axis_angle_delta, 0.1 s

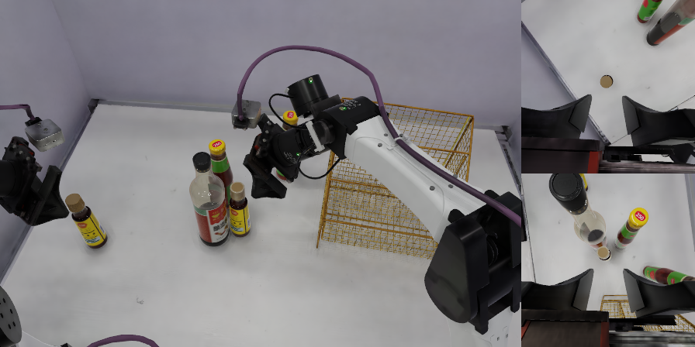R 378 50 180, 10 75 -66, 99 -13 0, 61. L 287 413 186, 56 -38 -74, -56 -83 0, 61. Camera -107 -1 777, 64 7 -77, 10 -100 0

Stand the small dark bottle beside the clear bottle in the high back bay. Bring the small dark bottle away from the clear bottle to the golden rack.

right position: -0.3 1.1 -0.1; rotation: -0.11 0.11 0.99 4.0; gripper: 6.1
left gripper: 6.0
